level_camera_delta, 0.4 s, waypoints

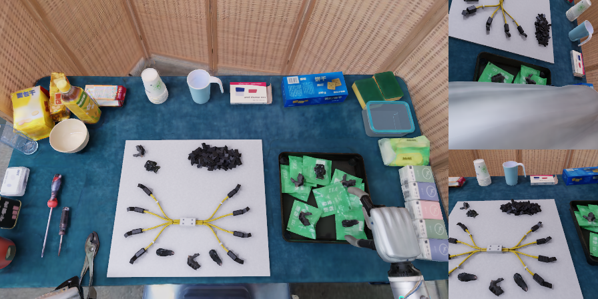R 293 638 89, -58 71 40, -1 -50 87, 100, tips -29 63 140, -36 153 138, -48 81 99, -53 75 77, -67 75 62. L -389 801 -87, -6 97 25, 99 3 10, 47, tips 0 85 127, 16 126 148, 21 86 90, 34 80 75, 51 84 68. Camera 840, 0 93 37, 100 0 0

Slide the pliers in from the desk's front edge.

L499524498500500500507t500500500i500500500
